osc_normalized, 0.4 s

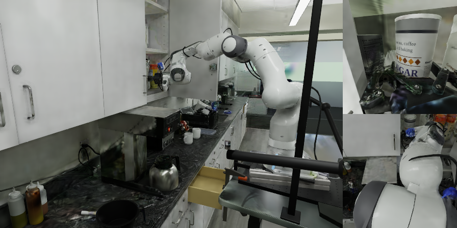R 889 -59 608, 88 47 -1, 47 -88 0, 88. Camera -89 1089 699, 52 -83 -22, -85 -53 0

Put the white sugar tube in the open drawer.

[0.001, 0.000, 0.003, 0.000, 0.000, 0.000, -1.00]
